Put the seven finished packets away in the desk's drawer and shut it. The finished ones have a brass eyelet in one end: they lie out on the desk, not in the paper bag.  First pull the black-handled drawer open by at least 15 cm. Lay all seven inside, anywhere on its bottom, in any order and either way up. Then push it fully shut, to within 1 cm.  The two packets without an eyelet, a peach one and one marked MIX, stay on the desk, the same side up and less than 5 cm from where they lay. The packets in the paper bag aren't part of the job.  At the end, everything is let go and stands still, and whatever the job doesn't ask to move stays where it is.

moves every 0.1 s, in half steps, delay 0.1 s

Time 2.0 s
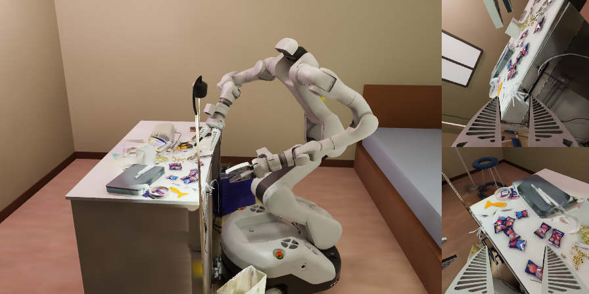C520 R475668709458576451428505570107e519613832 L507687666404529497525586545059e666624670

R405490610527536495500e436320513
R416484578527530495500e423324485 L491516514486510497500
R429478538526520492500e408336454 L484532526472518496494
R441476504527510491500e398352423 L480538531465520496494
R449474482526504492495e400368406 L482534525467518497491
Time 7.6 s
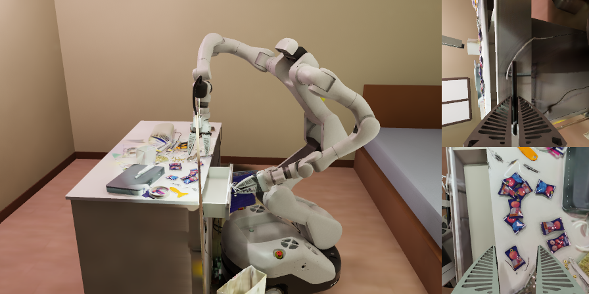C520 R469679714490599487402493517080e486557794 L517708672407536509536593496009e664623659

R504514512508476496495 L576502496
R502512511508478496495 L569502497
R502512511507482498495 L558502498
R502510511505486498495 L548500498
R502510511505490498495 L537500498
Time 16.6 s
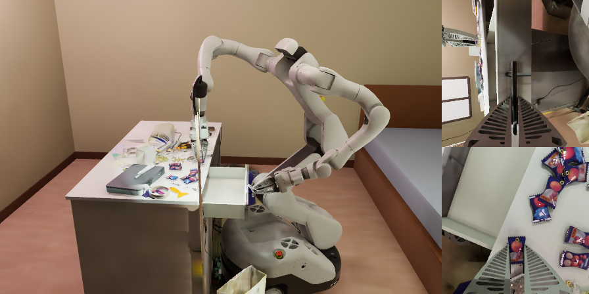C520 R471689723500600500406500467026e485559787 L536708671407536508536593496009e672611658

R494470494
R499490496
R501492496
R501492496
R499492496
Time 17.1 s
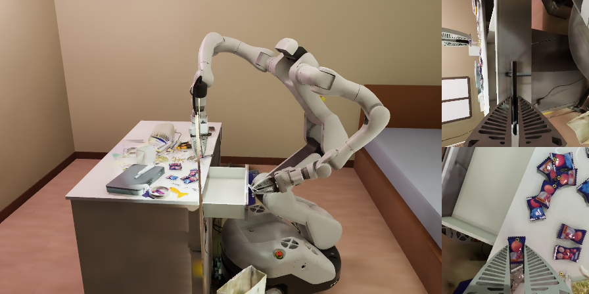C520 R471684723499600500405499467026e486555788 L536708671407536508536593496009e672611658

R499496497
hold
hold
R521498478498504499500
R541500457498510499500
R552506451500510500500
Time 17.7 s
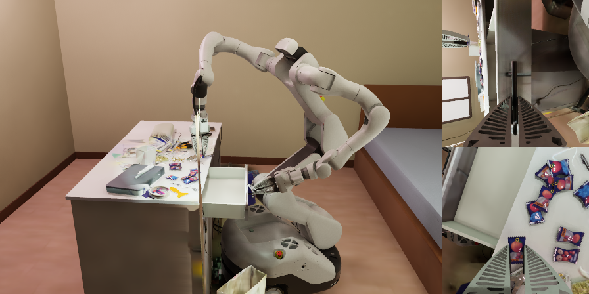C520 R473682719499600499405499470026e486555787 L536708671407536508536593496009e672611658

R541512470502506501500
R539512467500506500500
R545510457500510500500
R553508449500510500500
R538510467500506500500
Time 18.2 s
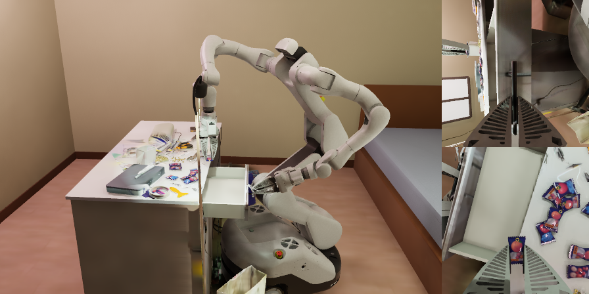C520 R484682708499600498402499479026e485559778 L536708671407536508536593496009e672611658

R535524468500508500500
R540538461500510500500
R539540463498508499500
R528554476
R516570485498504499500
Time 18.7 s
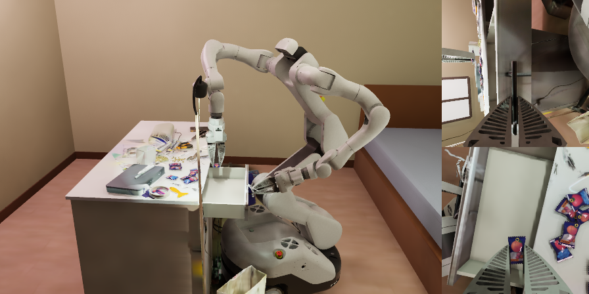C520 R493688699499600497401499486026e485564769 L536708671407536508536593496009e672611658

R514582490501506498500
R512560496
R509558499
R504562501
R505562504
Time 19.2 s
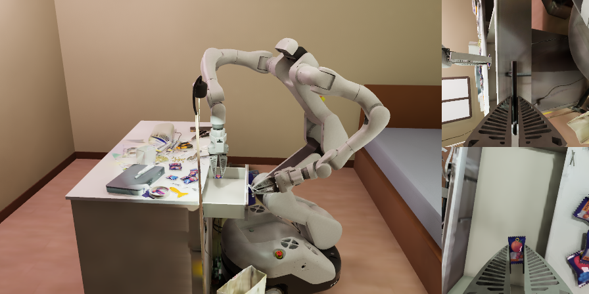C520 R495702697500600496401499489026e485574765 L536708671407536508536593496009e672611658

R506550502
R504542501e504542501
R504530501e503532503
R505526504
R499524504
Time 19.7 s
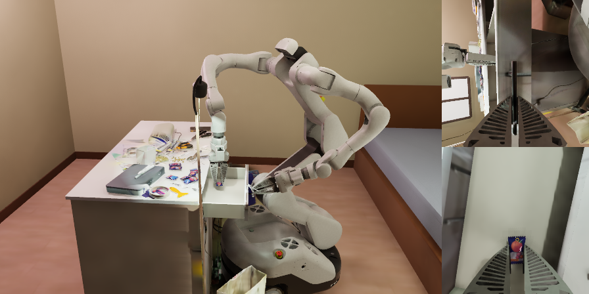C520 R496711697500600497401500489026e486582764 L536708671407536508536593496009e672611658

R499524504
R501522503
R503516503
R503514503500500500514
R503512503500500500512
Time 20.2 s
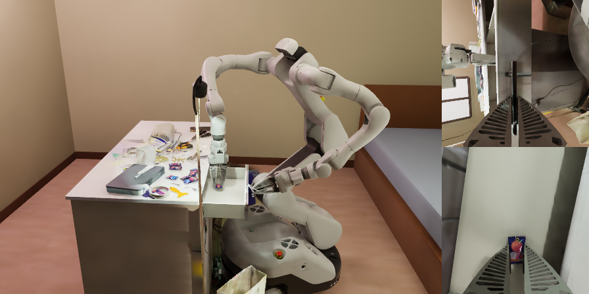C520 R495714697500600496401499489027e486584764 L536708671407536508536593496009e672611658

R502506505500500500508
R501498504
R499498504
R497500501
R497502501
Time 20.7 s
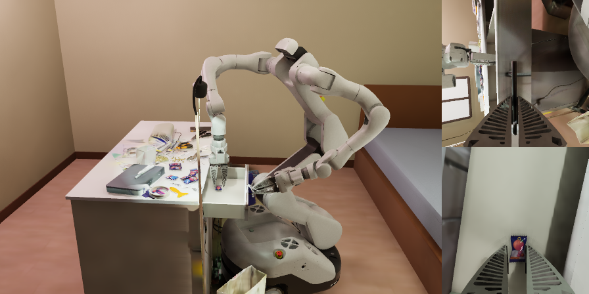C520 R496714697500600496401500489036e486583764 L536708671407536508536593496009e672611658

R497502501
R497502501
R497502501
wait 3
R497454501
R496408501502502501500
R483378494499504502506
R475374493499506502506e495428513
R453398489501510503507
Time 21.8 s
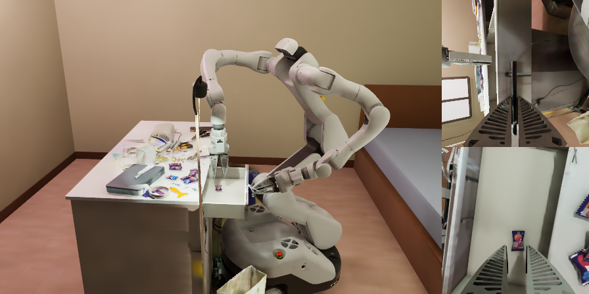C520 R496697697501600497400501491038e485574765 L536708671407536508536593496009e672611658

R435426487503514503505
R428464482501514503500
R427490478500512500500
R430504481502512501500e509498469
R456506486503510499500e509492469
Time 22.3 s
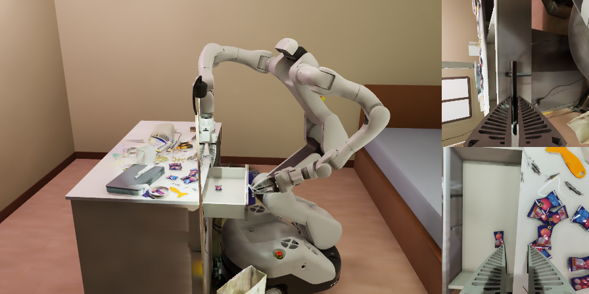C520 R479685694499600499400499502043e486568763 L536708671407536508536593496009e672611658

R459502483500506500500
R459502483500506500500
R463506491502506501500
R476508496
R482508498501504498500e507494481
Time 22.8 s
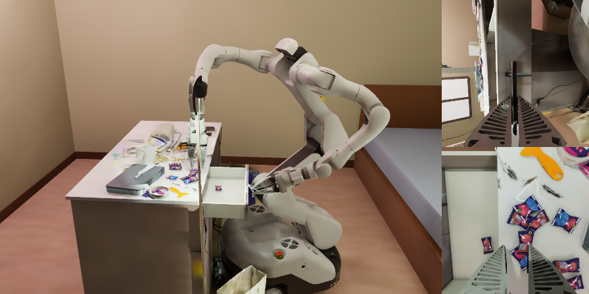C520 R469686690499600499400499508043e487568757 L536708671407536508536593496009e672611658

R485508499e506490483
R483498489499502502500
R487498489
R489502496
R490504498501502498500
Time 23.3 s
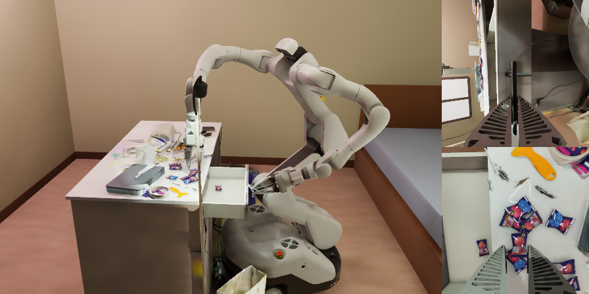C520 R465687690499600500401499511043e489567754 L536708671407536508536593496009e672611658

R490504498
R494506500e507494488
R499506502e505492491
R500496494
R502496494
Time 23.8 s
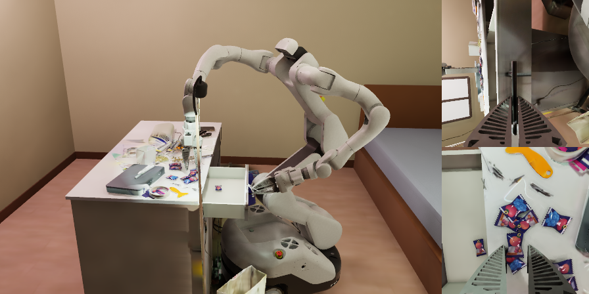C520 R463688690499600501401499512043e489567753 L536708671407536508536593496009e672611658

R504498495
R504498495
R501498496
hold
hold
hold
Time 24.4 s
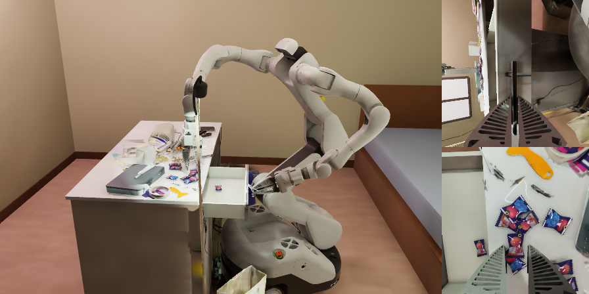C520 R463688690500600501401500512043e489567753 L536708671407536508536593496009e672611658

hold
R501512498
R503524497500498500500
R504530499
R503532503
R500526506
R497522508
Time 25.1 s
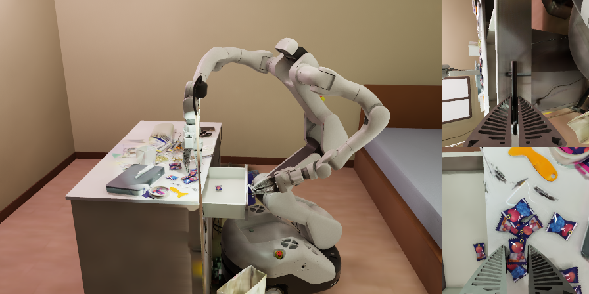C520 R464691688500600499401500511043e490569752 L536708671407536508536593496009e672611658

R497518508
R498516510
R498512510502500501495
R497508509502500501495
R499508508502500501495
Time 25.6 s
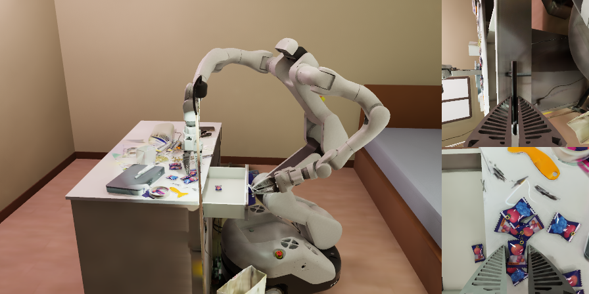C520 R464693688500600500401500511040e490571751 L536708671407536508536593496009e672611658

R499508508502500501495
R499508508502500501495
R502506507502500501495
R501504504502500501495
R501502503500500500495
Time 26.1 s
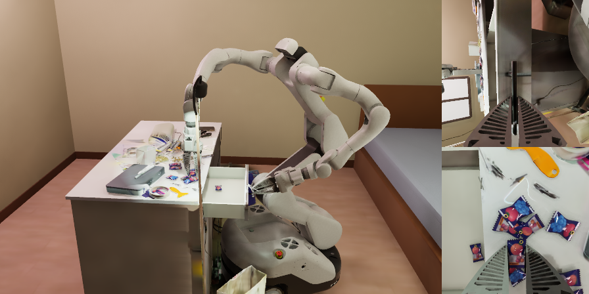C520 R463694689499600500401499510031e490571751 L536708671407536508536593496009e672611658

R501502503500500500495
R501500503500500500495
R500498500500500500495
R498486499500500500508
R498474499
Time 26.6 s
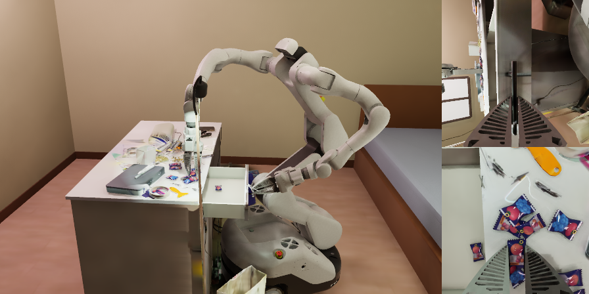C520 R464694689499600500401499510029e490570752 L536708671407536508536593496009e672611658

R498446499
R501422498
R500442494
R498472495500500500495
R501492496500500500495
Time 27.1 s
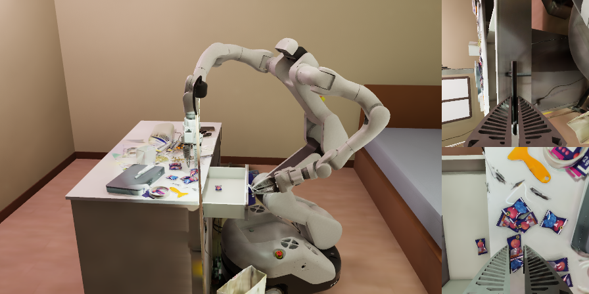C520 R464684690499600501401499510025e490564753 L536708671407536508536593496009e672611658

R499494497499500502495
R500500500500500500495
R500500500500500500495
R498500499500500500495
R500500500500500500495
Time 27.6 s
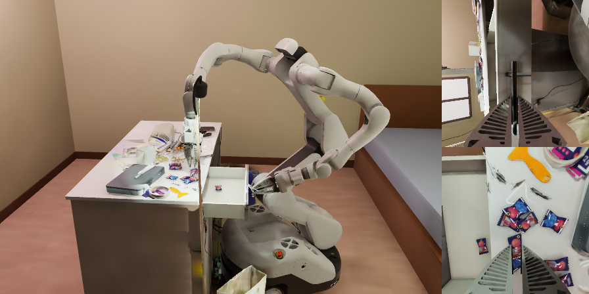C520 R464684690499600501401499511016e490564752 L536708671407536508536593496009e672611658

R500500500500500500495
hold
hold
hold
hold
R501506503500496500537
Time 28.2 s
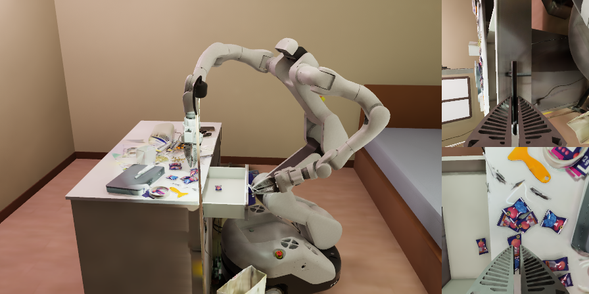C520 R463684690499600501401499511010e490564752 L536708671407536508536593496009e672611658

R501512503500492500537
R504514501500490500523
R502514505500490500505
R502514505501492498500
R500514506501492498500
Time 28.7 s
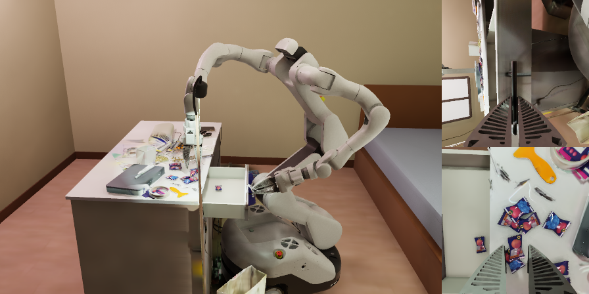C520 R464686690499600501400499504045e489564753 L536708671407536508536593496009e672611658

R501512504
R502506501
R502504501
hold
hold
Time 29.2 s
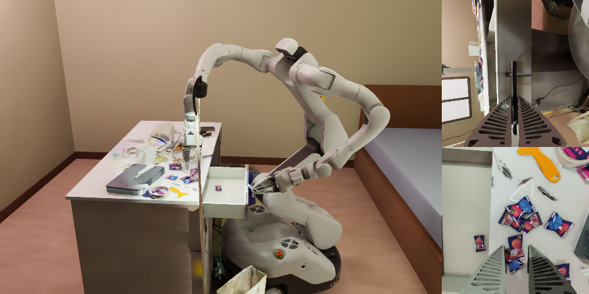C520 R464687690499600501400499501045e489565753 L536708671407536508536593496009e672611658

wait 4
R499506502498504499500
R499510502498510499500
R499512502500512500500
R502510501500512500500
R503508497500506500500
R503508499
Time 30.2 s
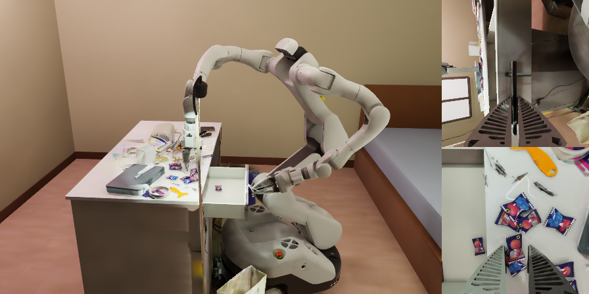C520 R463690691499600501400499508045e489567753 L536708671407536508536593496009e672611658

R501510498
R501508498
R501508498
R500510500
R498510499
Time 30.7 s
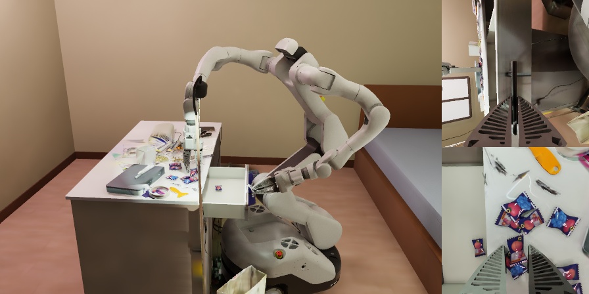C520 R464692691500600501400500509045e489569753 L536708671407536508536593496009e672611658

R496508499
R496508501
R498506499
R497506501
R496504501
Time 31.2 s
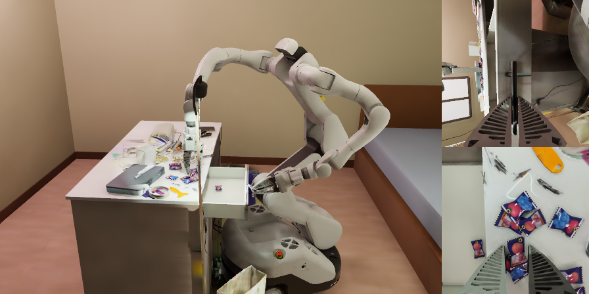C520 R464694691500600501400500509045e489570753 L536708671407536508536593496009e672611658

R496502501
hold
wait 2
R497500501499500502495
R498500499500500500495
R502498501500500500495
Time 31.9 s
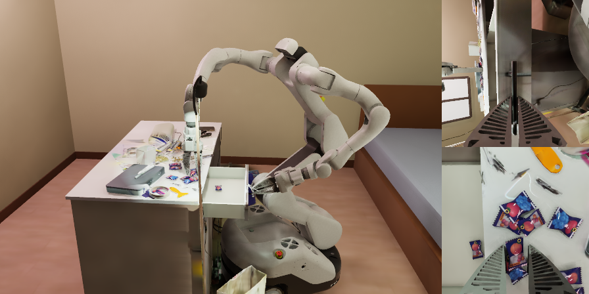C520 R464694691499600501400499509042e489570753 L536708671407536508536593496009e672611658

R502500501500500500495
R504500501500500500495
R502496501500500500495
R500494500500500500495
R497492501500502500495
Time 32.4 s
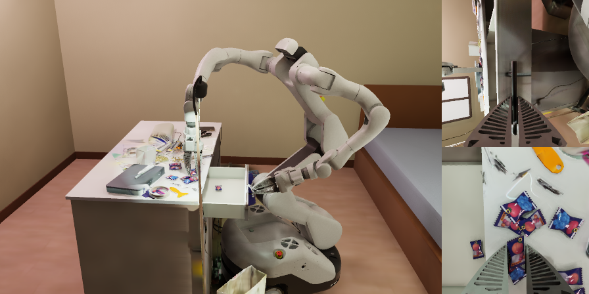C520 R464694691499600501400499508033e489570753 L536708671407536508536593496009e672611658

R497492501500502500495
R498492499500500500495
R498494499500500500495
R498494499500500500495
R498494499500500500495
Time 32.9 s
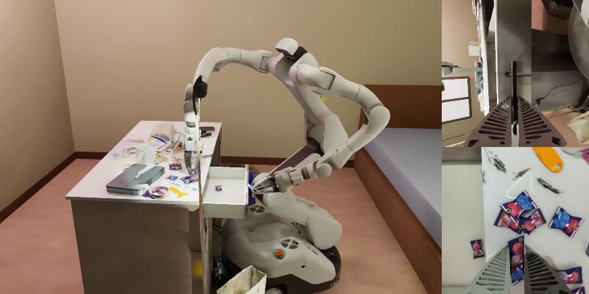C520 R464694691500600501400500509024e489570753 L536708671407536508536593496009e672611658

R498494499500500500495
R500496500500500500495
R500498500500500500495
R500498500500500500495
R501500498500500500495
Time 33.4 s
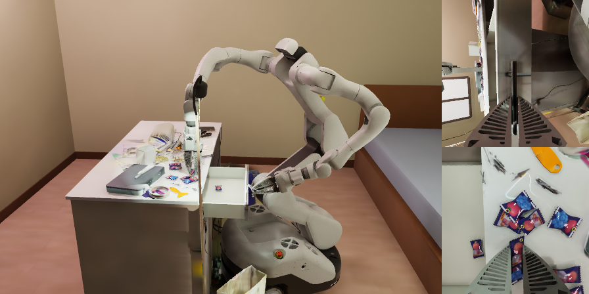C520 R464694691499600501400499509019e489570753 L536708671407536508536593496009e672611658

R501488498500500500508
R503476499
R503446499
R503424497498500499495
R499446497498500499495
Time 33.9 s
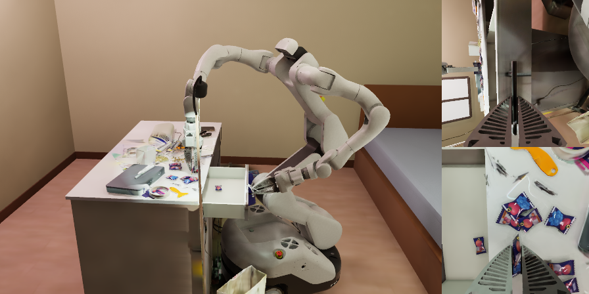C520 R464687691499600501400499508016e489566754 L536708671407536508536593496009e672611658

R497480497500500500495
R501498498
R500500500
R500500500
hold
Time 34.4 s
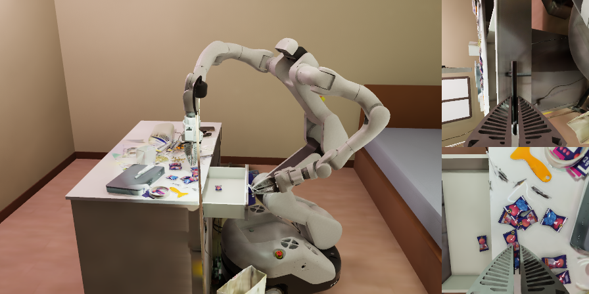C520 R464682691500600501400499509010e489562754 L536708671407536508536593496009e672611658

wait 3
R503508497500488500511
R508514496500478500511
R512518496500474500520
R508514495498478499515
R508512495498482499509
R505510498500484500516
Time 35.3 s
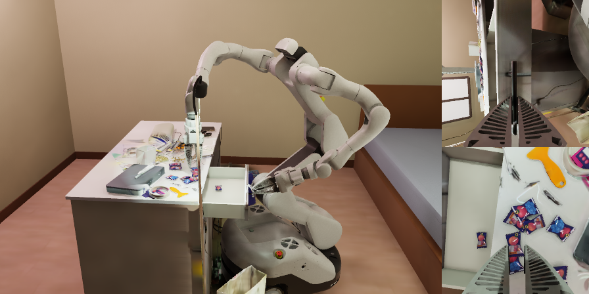C520 R465685690499600501400499491030e489562754 L536708671407536508536593496009e672611658

R505510498500484500515
R508510496500484500509
R507510498500486500500
R503506499500492500500
hold
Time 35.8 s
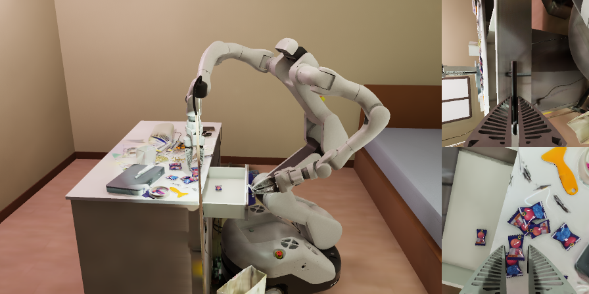C520 R466687689499600501402499479044e489562754 L536708671407536508536593496009e672611658

hold
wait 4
R501502504
R500506506
R497510508
R495510507
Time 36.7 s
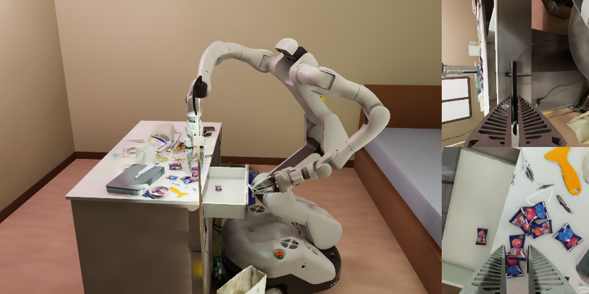C520 R467688690499600501402499478044e489562754 L536708671407536508536593496009e672611658

R497510508
R501514504
R501516503
R501518503
R499514502
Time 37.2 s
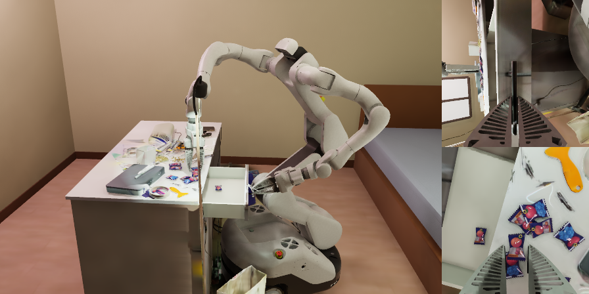C520 R466690691499600501402499478044e489563755 L536708671407536508536593496009e672611658

R499514502
R500516500
R500514500
R502512501
R500510500
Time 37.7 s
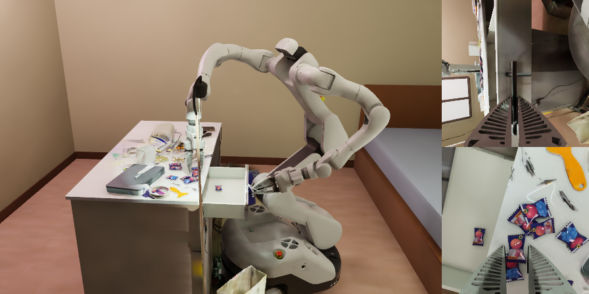C520 R466692691499600501402499478044e489564755 L536708671407536508536593496009e672611658

R500510500
R500510500
R501508503
R501508503
R499508502
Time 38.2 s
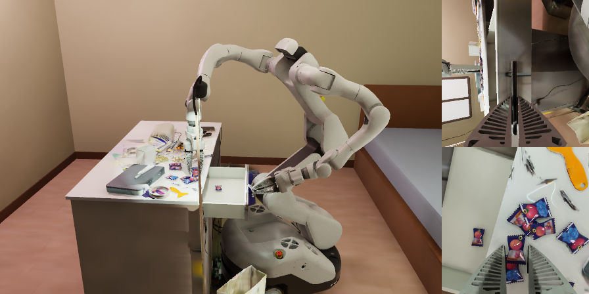C520 R466693691499600501402499478044e489565754 L536708671407536508536593496009e672611658

R502508501
R502508501
R502508501
R500508500
R500508500
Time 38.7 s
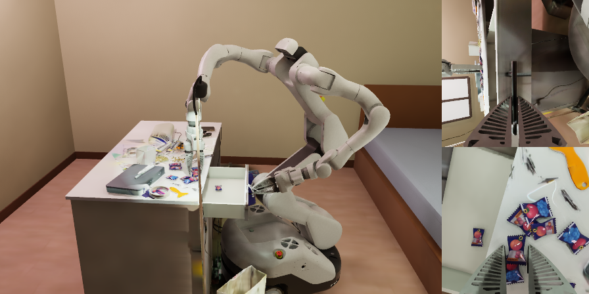C520 R466694691499600501402499478044e489565754 L536708671407536508536593496009e672611658

R500508500
R502508501
R501508503
R501508503
R502508501
R502508501
R500500500
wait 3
R502504501
R504504501
R504504501
R502504501
R502504501
R504504501
R502502501
R502502501
R502504501
R502504501
R502502501
R504502501
R502504501
hold
R502502501
hold
R502502501501502498495
R502502501501502498495
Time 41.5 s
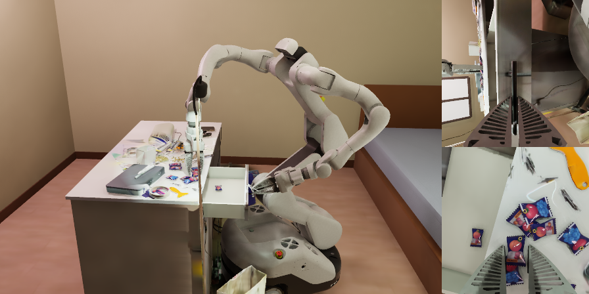C520 R466694691499600501402499479044e489566754 L536708671407536508536593496009e672611658

R502502501500500500495
R503502503500500500495
R503500503500500500495
R501498503500502500495
R499498502500502500495
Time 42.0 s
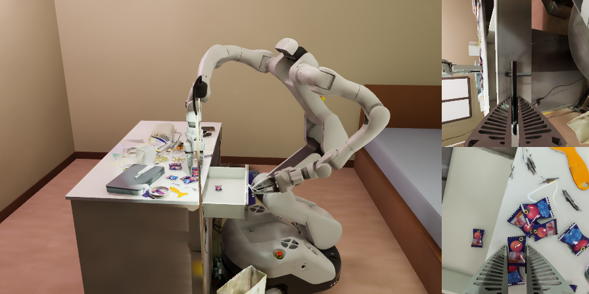C520 R466694691499600500402500479035e489566754 L536708671407536508536593496009e672611658

R497498501500500500495
R497498501500500500495
R498498499500500500495
R500498500500500500495
R500498500500500500495
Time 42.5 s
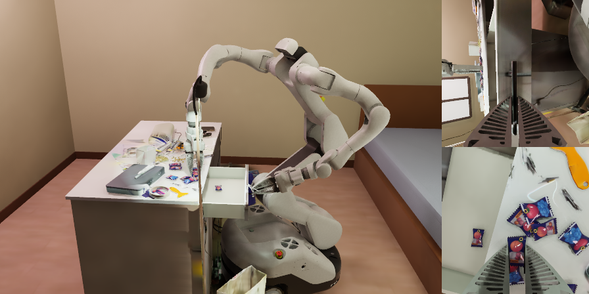C520 R466694691499600501402499479029e489566754 L536708671407536508536593496009e672611658

R500498500500500500508
hold
hold
hold
R500494500
R500490500
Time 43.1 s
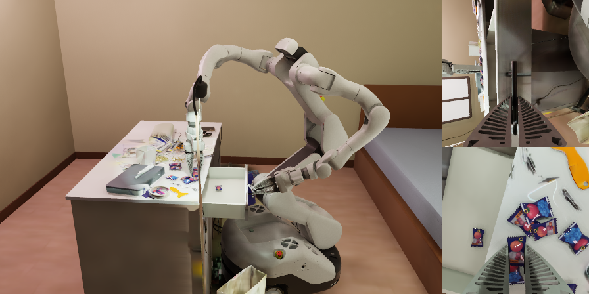C520 R466694691499600501402500479029e489565754 L536708671407536508536593496009e672611658

R500476500
R501466498
R499448496
R501436496
R499456496
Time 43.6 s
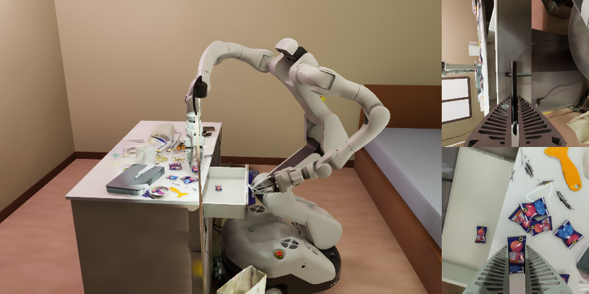C520 R466687692499600501402500479029e489561755 L536708671407536508536593496009e672611658

R499482496
R503498497
R503498497
R503498497
hold
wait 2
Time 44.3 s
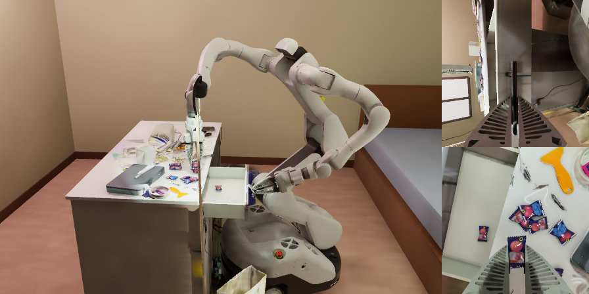C520 R466683691499600501402499479029e489558755 L536708671407536508536593496009e672611658

hold
R528502489500498500500
R556502476500496500500
R566504471500492500500
R538504484
R538506484499496502500
R551506476499496502500
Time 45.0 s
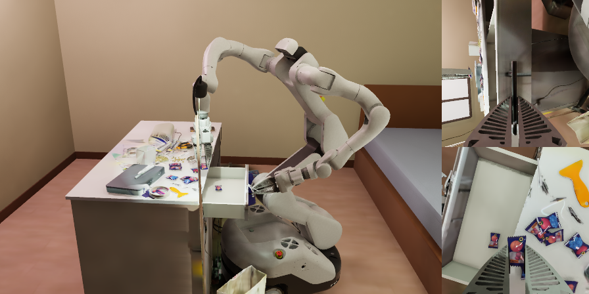C520 R478683686500600500403500476029e491558752 L536708671407536508536593496009e672611658

R566508471500492500500
R558530476500492500500e503534480
R554552481500494500500e500552483
R539552493
R527558495501496498500
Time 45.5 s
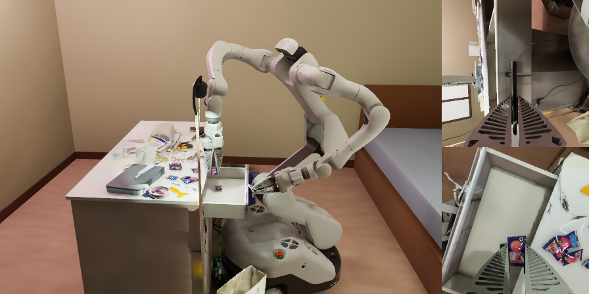C520 R490688680499600499404499471029e492563748 L536708671407536508536593496009e672611658

R515570495
R512582496
R509580499
R504570499e503564499
R502558501e501558503
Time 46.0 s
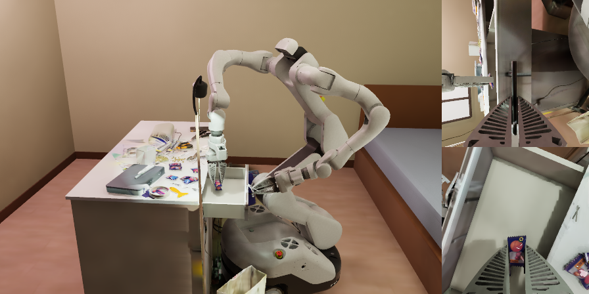C520 R493703678500600499405500470029e493574745 L536708671407536508536593496009e672611658

R508550503
R503540503
R499532502
R497528501
R499524502
